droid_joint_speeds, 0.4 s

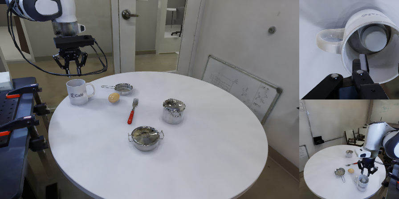R joints 31 17 -1 -156 4 172 -72, 342 189 143, 0 0 -100, -99 -13 0, 35. Camera 321 -595 464, 39 76 -52, 90 -42 5

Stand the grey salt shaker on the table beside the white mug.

[-0.01, 0.09, 0.02, 0.03, 0.09, 0.05, 0.07, 0.59]
